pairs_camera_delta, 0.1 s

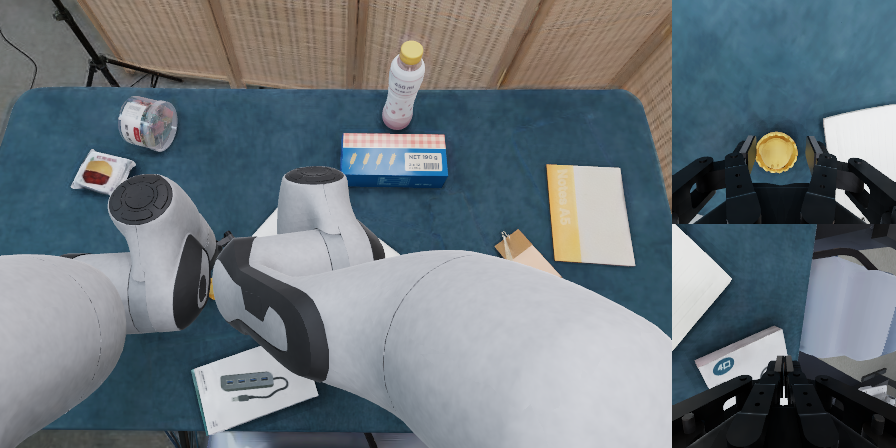R -45 215 715, -6 83 55, 10 55 -83, 1. L -221 89 814, -1 36 93, 77 -59 24, 46. Camera 842, 1 -37 -93

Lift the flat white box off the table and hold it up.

R: position x=+0 y=+0 z=+0 rotation rx=+0.1 ry=+0.0 rz=+0.0 grip=-1 | L: position x=-8 y=+0 z=-61 rotation rx=+5.0 ry=+10.3 rz=-1.5 grip=+6
